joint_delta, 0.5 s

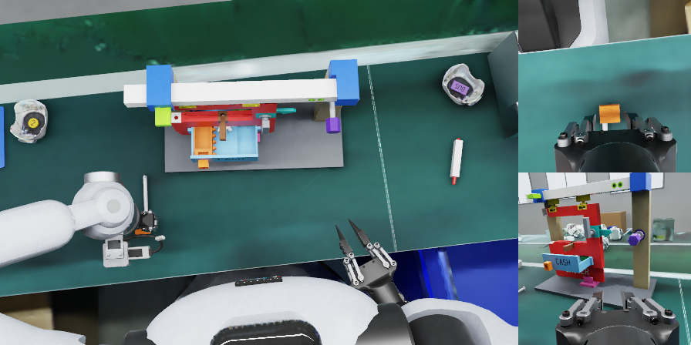R joints -113 16 -18 128 4 39 53, 189 -174 138, 91 35 -23, 35 -94 -6, 26. L joints -35 -27 108 -128 39 -17 53, 243 230 26, -2 0 -100, 5 100 0, 43. Camera 120 -3 1273, 17 -2 -99, -11 -99 0

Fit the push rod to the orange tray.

R500500500500500500500501 L519488503514512511488501
